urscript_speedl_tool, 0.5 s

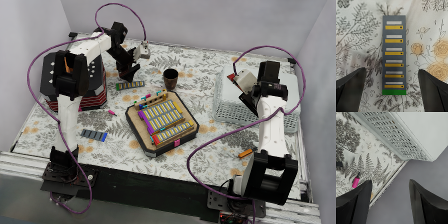R 347 787 572, 19 82 54, 71 -50 50, 43. L -159 914 841, 49 86 9, 18 0 -98, 60. Camera 988, 1 82 57, 100 -1 0

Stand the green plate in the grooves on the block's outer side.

speedl(in_tool([0.000, 0.000, 0.000, 0.00, 0.00, 0.00]), a=5) # right
rq_move(133) # right
speedl(in_tool([-0.031, 0.001, 0.053, 0.00, 0.00, 0.00]), a=5) # left
rq_move(85) # left
